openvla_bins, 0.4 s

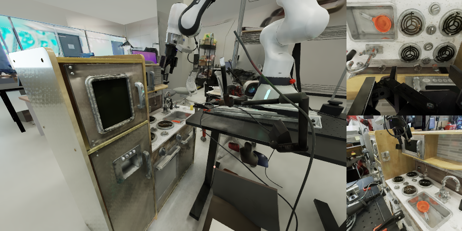R -40 -261 796, -21 85 49, -51 33 -79, 88. Camera 428, 0 -92 -38

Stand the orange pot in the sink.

done
